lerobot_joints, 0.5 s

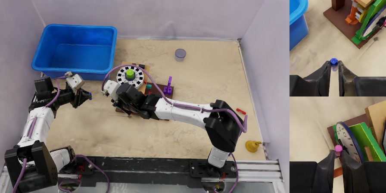R joints 62 101 72 -14 10 -8, 249 89 128, 48 55 -69, 85 -49 20, 11. L joints 15 63 35 -16 58 41, 283 245 146, 57 -72 -39, -78 -62 0, 13. Camera -158 -1 963, 47 0 -88, 2 -100 2
{"right_j1.pos": 62.0, "right_j2.pos": 100.9, "right_j3.pos": 71.9, "right_j4.pos": -14.1, "right_j5.pos": 9.9, "right_j6.pos": -7.6, "right_grip.pos": 12, "left_j1.pos": 15.4, "left_j2.pos": 63.4, "left_j3.pos": 34.7, "left_j4.pos": -16.3, "left_j5.pos": 57.6, "left_j6.pos": 40.7, "left_grip.pos": 14}

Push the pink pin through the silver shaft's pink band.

{"right_j1.pos": 61.9, "right_j2.pos": 100.7, "right_j3.pos": 71.3, "right_j4.pos": -13.6, "right_j5.pos": 9.9, "right_j6.pos": -7.7, "right_grip.pos": 26, "left_j1.pos": 15.4, "left_j2.pos": 63.4, "left_j3.pos": 34.7, "left_j4.pos": -16.3, "left_j5.pos": 57.6, "left_j6.pos": 40.7, "left_grip.pos": 0}
